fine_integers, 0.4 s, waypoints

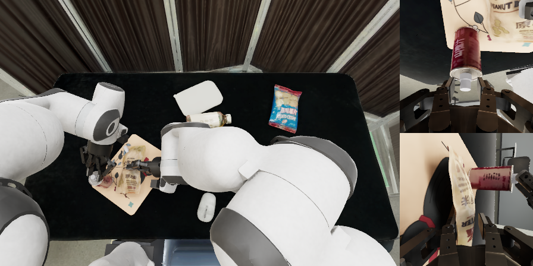R 331 265 46, 4 90 -44, 3 44 90, 31. L 290 375 117, -64 33 -69, -45 -89 0, 34. Camera 173 0 857, 36 2 -93, 4 -100 -1
33122,26534,4573,640,26518,16500,3055,28969,37523,11676,-26537,6334,11320,3418

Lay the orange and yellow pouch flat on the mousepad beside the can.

33067,24224,4562,618,26531,16502,4511,29236,37471,14291,-26617,6377,11287,3835
